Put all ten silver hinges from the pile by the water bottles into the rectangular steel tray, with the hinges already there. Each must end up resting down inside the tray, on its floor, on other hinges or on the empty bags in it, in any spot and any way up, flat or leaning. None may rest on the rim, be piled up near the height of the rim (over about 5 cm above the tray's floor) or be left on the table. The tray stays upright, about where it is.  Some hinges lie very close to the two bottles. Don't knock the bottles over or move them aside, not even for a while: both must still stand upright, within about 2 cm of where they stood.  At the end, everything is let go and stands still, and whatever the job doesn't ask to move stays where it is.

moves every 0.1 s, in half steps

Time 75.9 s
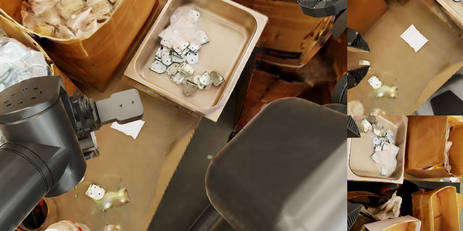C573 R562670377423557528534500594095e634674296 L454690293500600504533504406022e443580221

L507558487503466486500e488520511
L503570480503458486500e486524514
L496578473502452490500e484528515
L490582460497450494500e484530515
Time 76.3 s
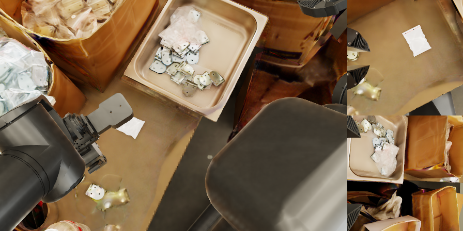C573 R562670377423557528534500594095e634674296 L454703289506599509561503421022e440585223

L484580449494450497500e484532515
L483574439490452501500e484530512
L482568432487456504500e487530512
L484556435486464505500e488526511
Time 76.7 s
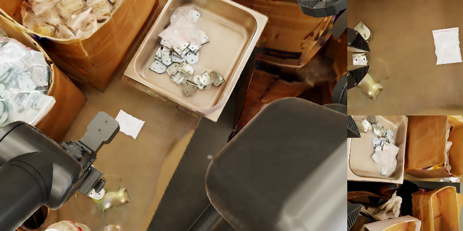C573 R562670377423557528534500594095e634674296 L451717278503600505584500446022e437590225

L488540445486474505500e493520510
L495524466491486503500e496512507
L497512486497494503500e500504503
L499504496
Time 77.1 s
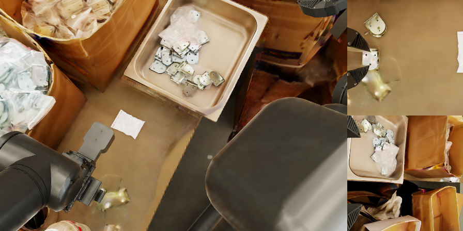C573 R562670377423557528534500594095e634674296 L449721272500600500589500454022e436592226

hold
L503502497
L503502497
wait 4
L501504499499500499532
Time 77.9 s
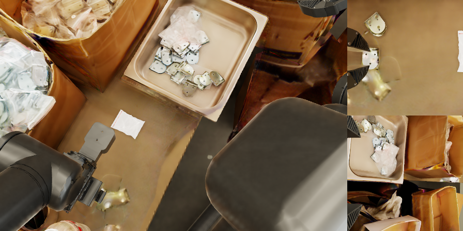C573 R562670377423557528534500594095e634674296 L450722272500600500589500454025e436593227

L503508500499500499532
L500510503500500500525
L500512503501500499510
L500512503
